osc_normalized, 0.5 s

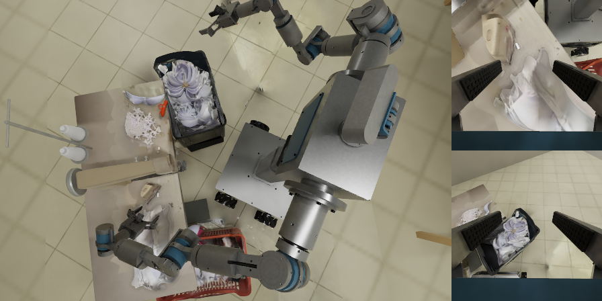R 619 -391 387, 72 2 -70, 0 -100 -3, 92. L 517 519 119, -1 -34 -94, -100 4 0, 92. Base. Camera 215 251 1394, 7 -14 -99, -91 -42 0

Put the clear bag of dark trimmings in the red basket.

[0.000, 0.000, 0.000, 0.000, 0.000, 0.000, -0.98, 0.000, 0.000, 0.000, 0.000, 0.000, 0.000, -0.97, 0.157, 0.029, -0.051]
